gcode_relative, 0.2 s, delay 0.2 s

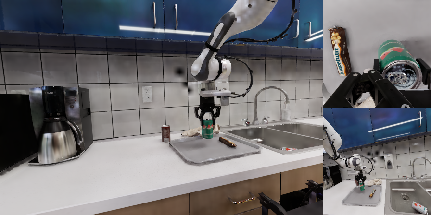R 559 31 131, -1 0 -100, 19 98 0, 58. Camera -58 426 282, 97 -23 -7, -23 -97 -4

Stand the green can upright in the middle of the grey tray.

G91 G1 X-1.9 Y-4.3 Z-12.2 A0.0 B0.1 C-0.6 S17.8
